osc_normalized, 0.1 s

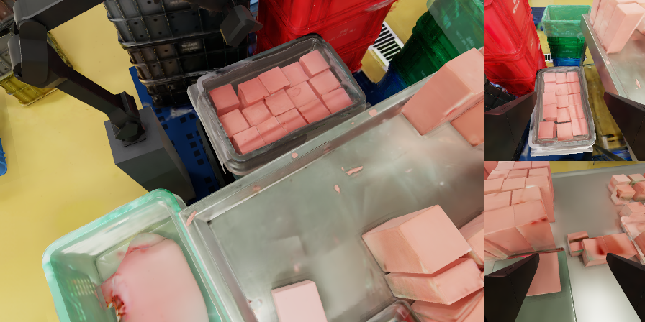R 357 -443 271, 77 0 -64, -1 -100 -2, 86. L 352 447 269, 76 2 -66, 1 -100 -1, 86. Camera 162 -15 759, 11 31 -94, 93 -36 -1

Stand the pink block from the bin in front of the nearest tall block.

[0.000, 0.000, 0.000, 0.000, 0.000, 0.000, -1.00, 0.103, 0.061, -0.192, 0.022, 0.090, 0.024, -1.00]
